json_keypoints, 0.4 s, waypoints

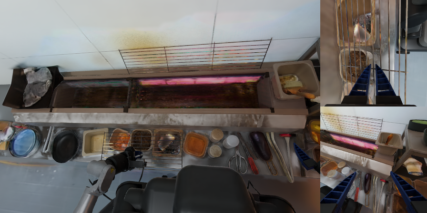R 243 -421 296, 77 30 -56, 36 -93 -1, 102. L 169 312 50, 29 -35 -89, -95 -3 -30, 13. Camera 146 3 1054, 29 20 -94, 6 -98 -19
{"right": {"points": [149.7, -456.7, 362.7, 220.8, -363.6, 296.5, 264.5, -477.7, 295.5]}, "left": {"points": [134.6, 354.1, 157.2, 153.5, 311.3, 45.5, 184.6, 312.2, 55.2]}}

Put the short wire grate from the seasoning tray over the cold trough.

{"left": {"points": [134.1, 355.8, 162.7, 158.8, 313.2, 52.9, 177.9, 313.7, 58.8]}}
